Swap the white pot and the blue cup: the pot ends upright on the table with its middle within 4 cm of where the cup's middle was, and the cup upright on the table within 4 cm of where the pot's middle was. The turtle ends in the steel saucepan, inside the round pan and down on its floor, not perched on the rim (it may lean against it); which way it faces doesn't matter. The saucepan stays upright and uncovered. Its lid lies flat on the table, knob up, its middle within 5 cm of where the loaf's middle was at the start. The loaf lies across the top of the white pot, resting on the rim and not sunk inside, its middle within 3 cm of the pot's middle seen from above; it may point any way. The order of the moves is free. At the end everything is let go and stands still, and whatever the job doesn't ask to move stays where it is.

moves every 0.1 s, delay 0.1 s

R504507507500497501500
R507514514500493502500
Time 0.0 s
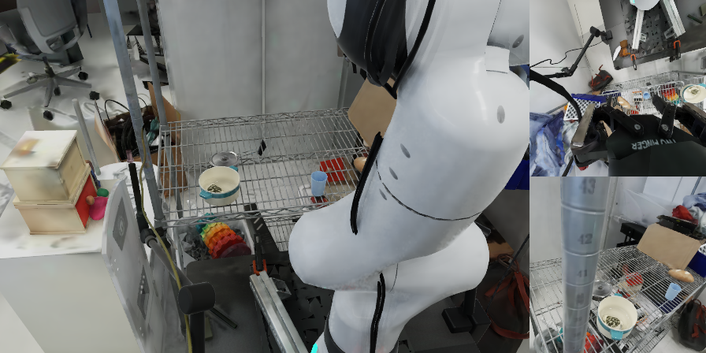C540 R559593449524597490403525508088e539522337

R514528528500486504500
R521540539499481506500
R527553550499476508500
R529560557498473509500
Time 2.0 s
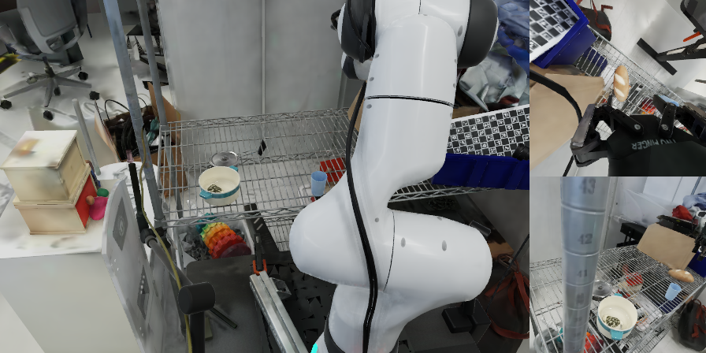C540 R586674501501600498430499429088e553552401

R500500507502499502500
R500497506502499503500
R500497505502499503500
R499498504501499503500
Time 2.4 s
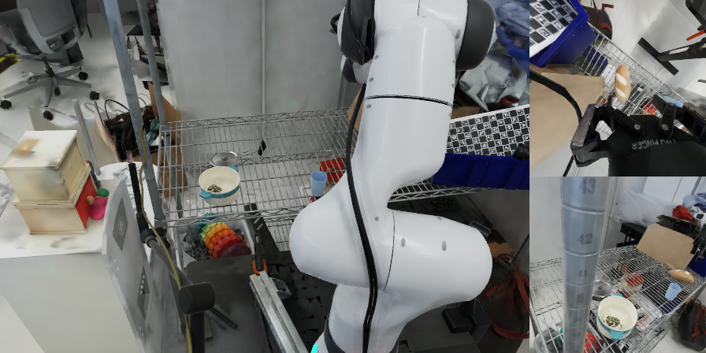C540 R586675503501600499430500429088e554554403

R499499503
R499500502
hold
hold
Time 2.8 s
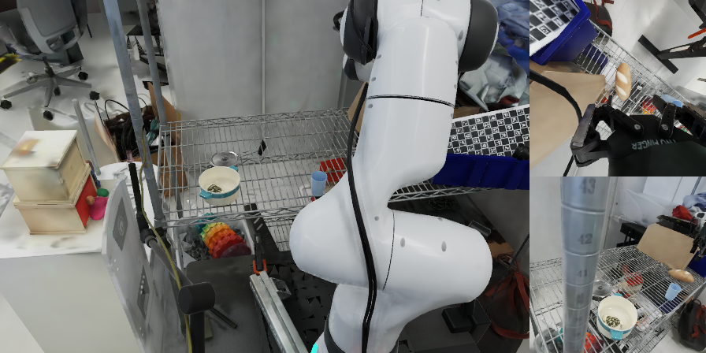C540 R586675504499600500430499428088e555554402

hold
hold
hold
hold
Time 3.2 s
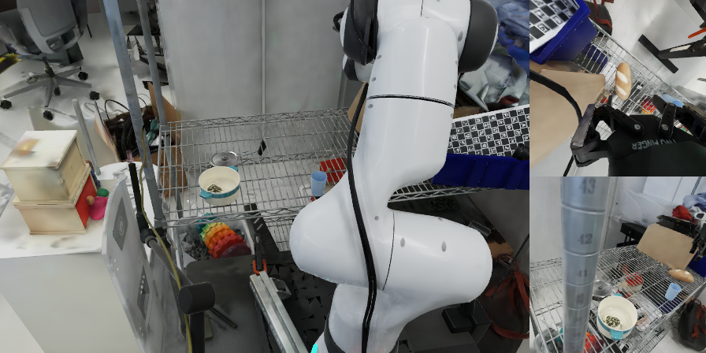C540 R586675504499600500430499428088e555554403

hold
hold
hold
hold
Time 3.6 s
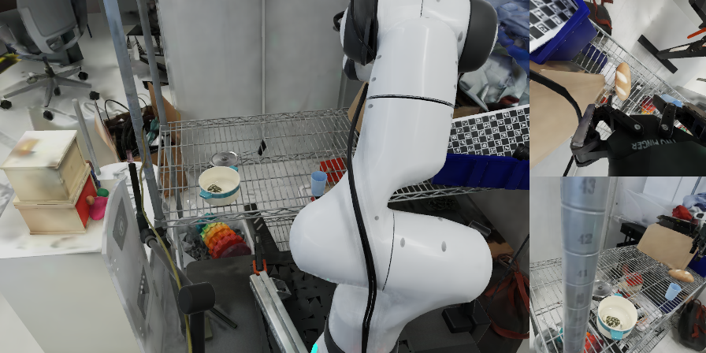C540 R586675504499600499431499428088e555555403

R501509500
R503519501
R504531503
R506540506
R507546510
R507547512
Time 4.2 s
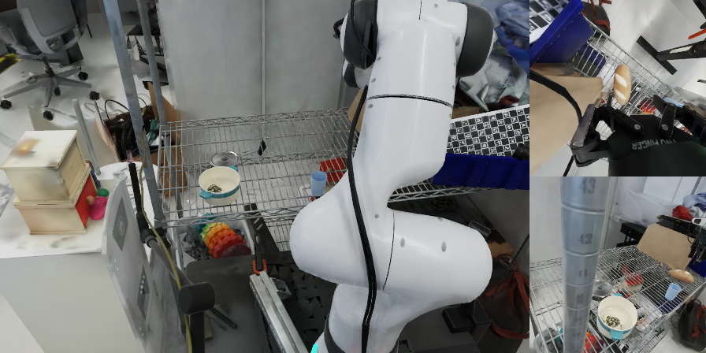C540 R587683503498600497430497428088e556558405

R505549512503500499500
R504550513503500499500
R503547512503500499500
R502543511
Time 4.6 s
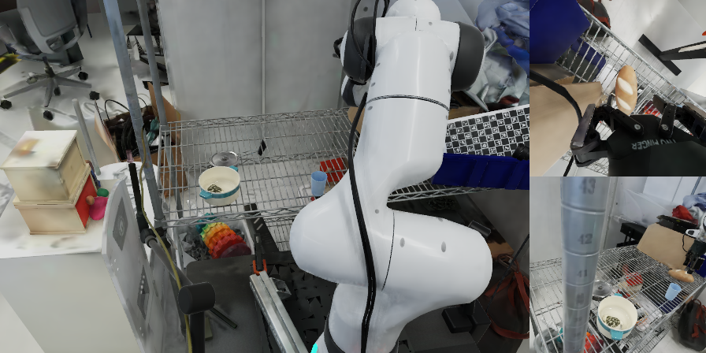C540 R588697503499600497430497428088e558567410

R502533511
R502526510
R502515509
R502507508
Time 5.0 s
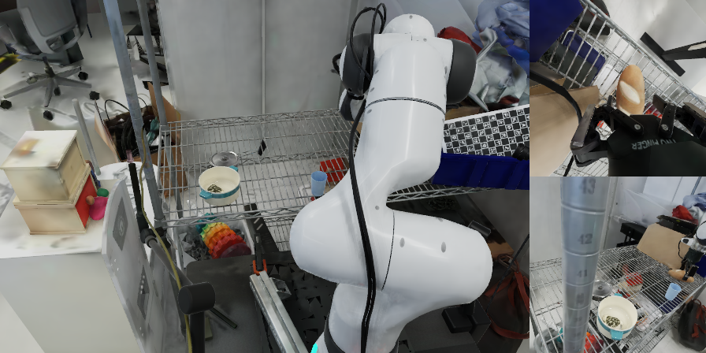C540 R588707504499600497430497428088e559574413

R501502507503500500460
R501500506503500500460
R500501505503500500460
R500502502502500499460
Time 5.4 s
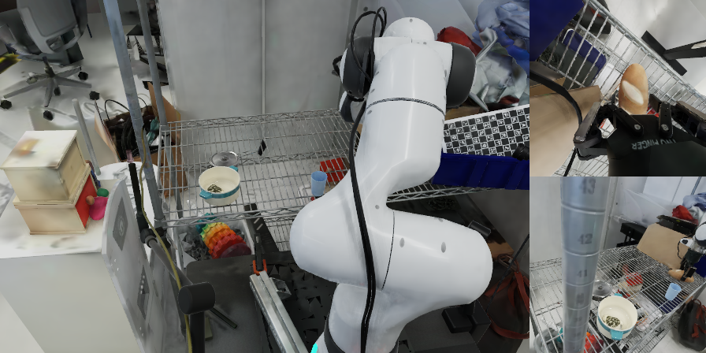C540 R589708506499600498430498428071e559575413

R499502500501500499460
R499502498500500500460
R498493494500500500460
R497483491500500500460
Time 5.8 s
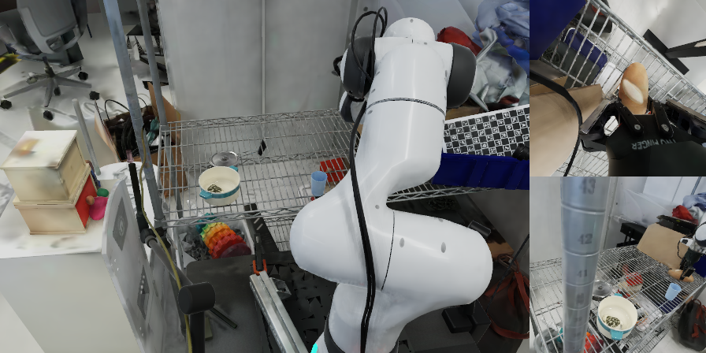C540 R589708506499600500430499429052e559575413

R492477494500501500460
R488472496500502500490
R472476503499506500490
R458482509498511500490
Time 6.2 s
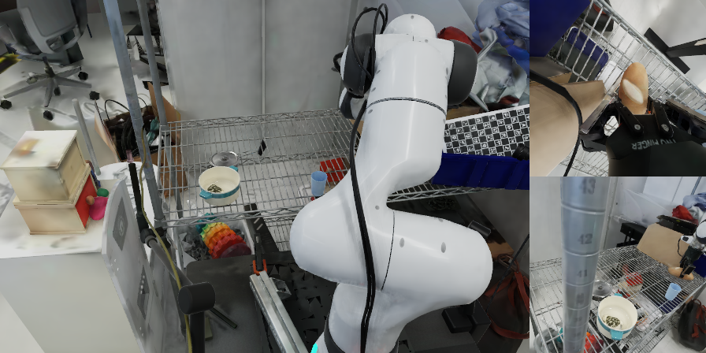C540 R588704508499600502430500429052e558574413

R440489518497515500490
R428493527497518499490
R432496531497518499490
R441500531497517498490
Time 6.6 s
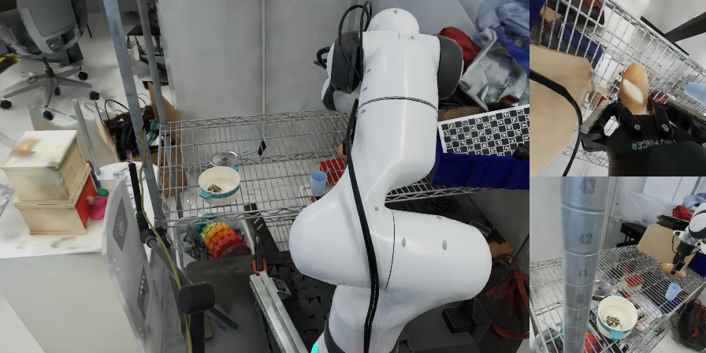C540 R571700515497600502422499438052e552573414

R464510522497513498490
R482518514498509497490
R497517507498506497490
R504512502498504497490
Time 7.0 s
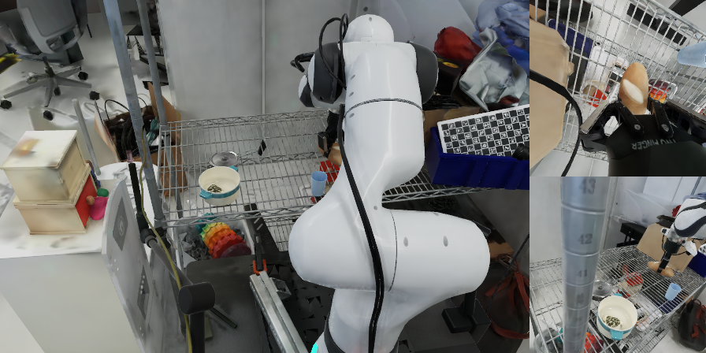C540 R557702522497600501416498446052e546579417

R505505501498503497490
R503499501498503498490
R501497500498503498490
R500498498498502498490
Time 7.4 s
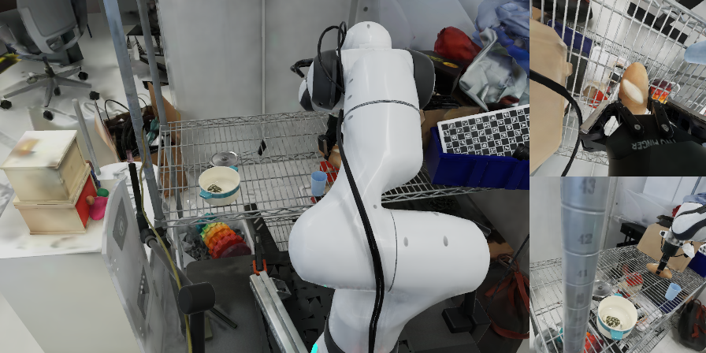C540 R558705523497600501415499447052e546582418

R500499498498502498490
R499500497
R499501498
hold
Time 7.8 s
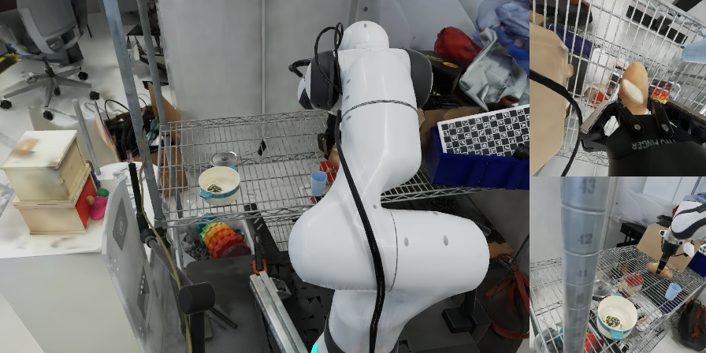C540 R558704522499600500414499449052e545582418

hold
hold
hold
hold
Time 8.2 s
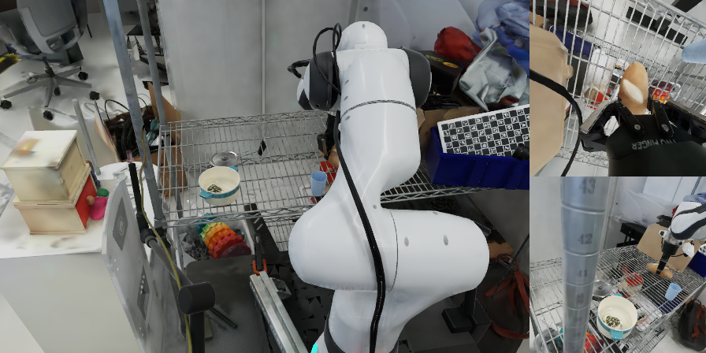C540 R558704522499600499414499449052e544582418

hold
R500504501
R501508502
R501512503
R501514504
R501511504
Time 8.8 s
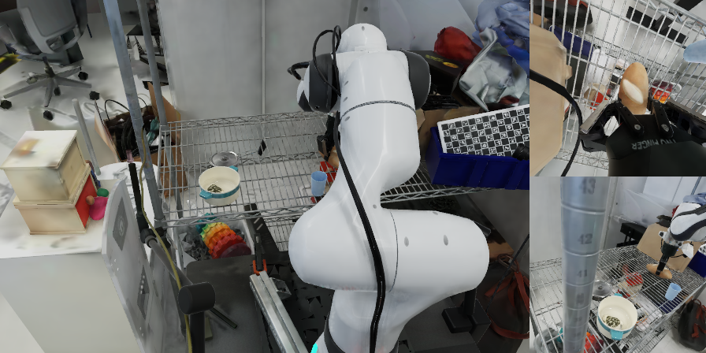C540 R558706522499600499414499449052e544583419

R501508504
R501503503501500500528
R501502501501500500528
R501502499500500500528
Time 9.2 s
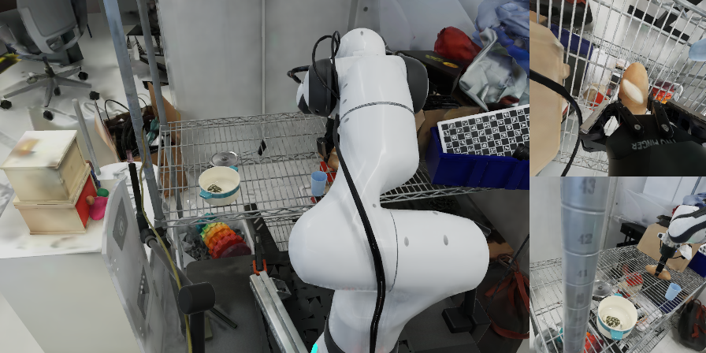C540 R558708523500600499414499449056e544586419

R501502499500500500521
R501491496500500500512
R500481493
R500461492
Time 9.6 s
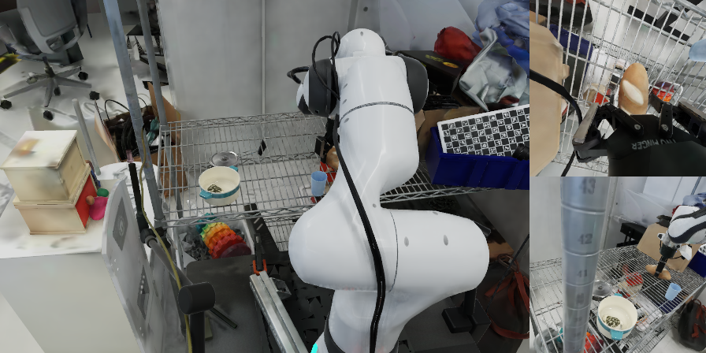C540 R558708523500600499414499449080e544585419

R500443491500501500500
R496438479499502500500
R491440467499504500500
R482458445498508500500
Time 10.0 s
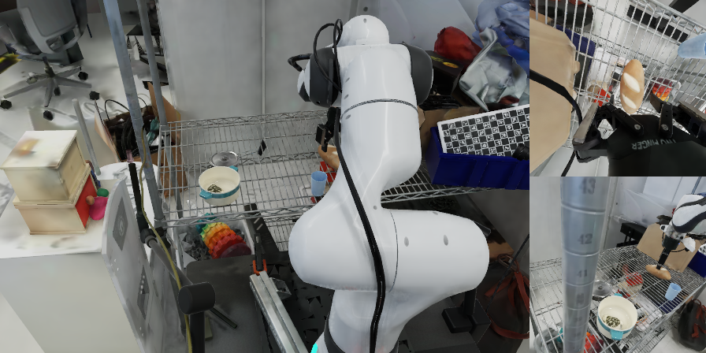C540 R558696525499600501413500450080e544578417

R474475426498511500500
R467487412499513500500
R464493404500515499500
R468493408500514499500
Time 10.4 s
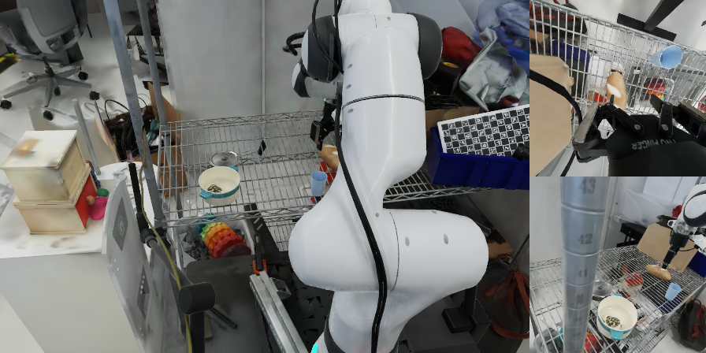C540 R551690511499600500408499460080e541563410

R472492415501513499500
R481496435501509500500
R488501452502506500500
R495501469502503500500
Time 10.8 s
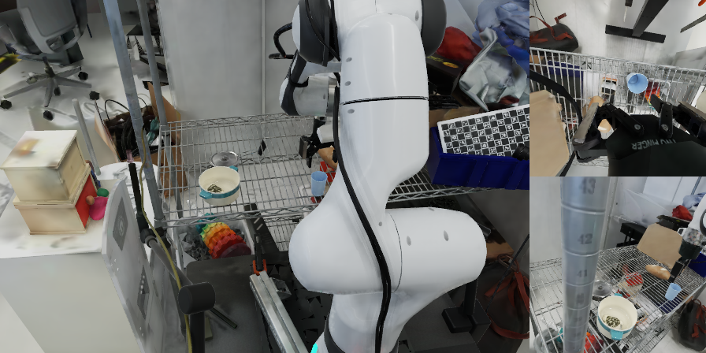C540 R543691492499600498404499471080e537551402

R498499481
R498496488
R498493491
R497492492
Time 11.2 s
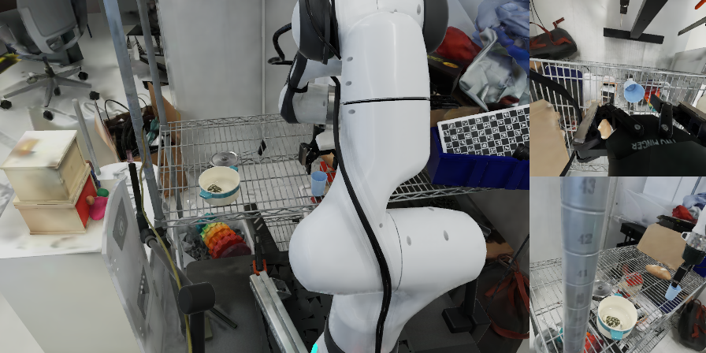C540 R543693488499600498404499473080e536550401

R497492492
R497493492
R497495493
R499498495
